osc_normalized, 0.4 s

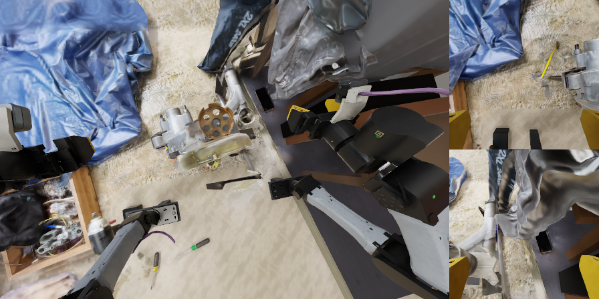R 273 -252 499, 84 1 -55, 2 -100 0, 93. L 269 357 495, 45 0 -89, 2 -100 1, 93. Camera 174 33 849, 8 -10 -99, -18 -98 9

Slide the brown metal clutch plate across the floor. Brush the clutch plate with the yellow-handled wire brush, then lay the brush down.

[-0.234, 0.061, -0.086, -0.386, 0.248, 0.169, -0.33, 0.148, -0.031, -0.157, -0.032, -0.111, -0.168, 0.20]
